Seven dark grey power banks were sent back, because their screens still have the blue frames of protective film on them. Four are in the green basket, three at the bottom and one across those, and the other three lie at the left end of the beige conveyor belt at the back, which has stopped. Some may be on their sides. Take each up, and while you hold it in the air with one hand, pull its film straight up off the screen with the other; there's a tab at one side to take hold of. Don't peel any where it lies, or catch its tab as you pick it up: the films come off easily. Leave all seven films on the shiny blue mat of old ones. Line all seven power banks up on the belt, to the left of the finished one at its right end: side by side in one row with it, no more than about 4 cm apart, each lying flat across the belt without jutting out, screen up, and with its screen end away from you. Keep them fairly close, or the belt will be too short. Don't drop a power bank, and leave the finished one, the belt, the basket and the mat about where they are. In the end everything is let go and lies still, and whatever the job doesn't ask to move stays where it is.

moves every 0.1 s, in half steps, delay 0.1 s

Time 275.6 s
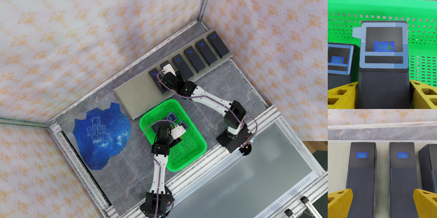C583 R511821332464578551582501557073 L523836257545583534560501420055

L498512497
L499496496
L499478496
L499448496
L501416497
L497390499
L496376501500496500490
L471388510499484498490
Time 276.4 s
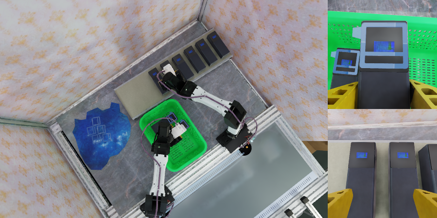C583 R511821332464578551582501557073 L523827259545583534560501420055

L449404518496472498490
L427438528494462499490
L410468539493454500490
L418490539493456500490
L419504545492456503490
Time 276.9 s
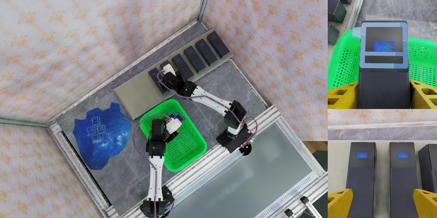C583 R511821332464578551582501557073 L515811266542580544570503429055

L419508555492454503490
L424504559497456502490
L416496565499454503490
L410488571505450504490
L416484572508454504490
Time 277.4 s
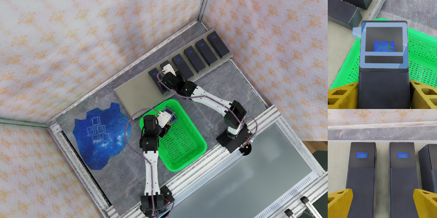C583 R511821332464578551582501557073 L503814273533582547584498445055

L411482575509452506490
L407482577509450506490
L411480575510452508490
L405480577510450508490
L399478579511446509490
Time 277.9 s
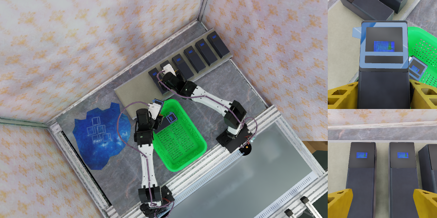C583 R511821332464578551582501557073 L490815284522582553594497466055

L402476574511450509490
L397476572511448509490
L394474572511446509490
L398474567511446509490
L396478564510442510490
